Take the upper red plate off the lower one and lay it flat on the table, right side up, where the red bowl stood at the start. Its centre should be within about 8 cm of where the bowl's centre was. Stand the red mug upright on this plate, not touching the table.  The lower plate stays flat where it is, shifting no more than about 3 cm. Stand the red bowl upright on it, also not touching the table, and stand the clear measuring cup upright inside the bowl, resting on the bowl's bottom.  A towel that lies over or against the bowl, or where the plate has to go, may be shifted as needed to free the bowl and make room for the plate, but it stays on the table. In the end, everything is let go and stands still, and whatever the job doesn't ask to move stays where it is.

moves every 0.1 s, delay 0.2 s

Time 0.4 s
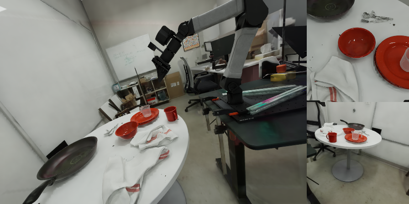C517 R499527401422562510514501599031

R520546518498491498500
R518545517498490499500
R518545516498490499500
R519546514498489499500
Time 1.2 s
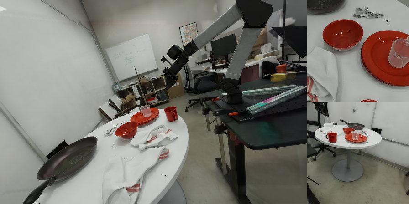C517 R507545419417555507508499600034

R518550511496490499500
R514540502496491499500
R513535499495492499500
R512532499495494499500
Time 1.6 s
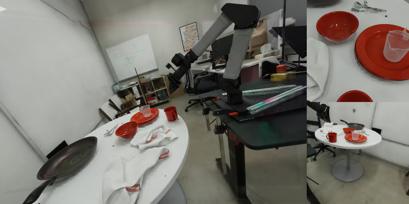C517 R511555427416554502502499600034

R512533501495495498500
R512533498495496497500
R511530496495496497500
R511528495495497497500
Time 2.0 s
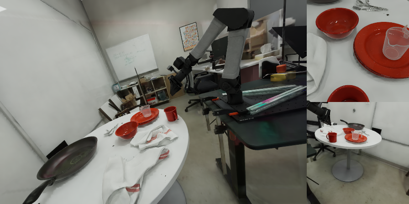C517 R512559431415553499498499600034

R511527495495498497500
R511527496495498498500
R511527495495498498500
R511527494494498497500
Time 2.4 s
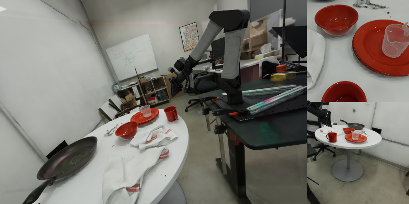C517 R513562433415552498497498600034

R510524491494498497500
R509521490494499497500
R509520490494499497500
R509520490494499497500
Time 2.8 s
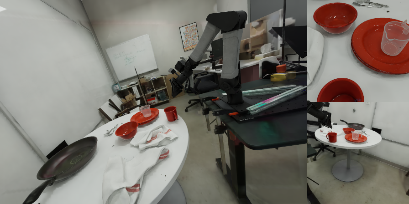C517 R514564434415552497496498600034

R509520490494499497500
R507516491495499497500
R504509495497500498500
R502504497
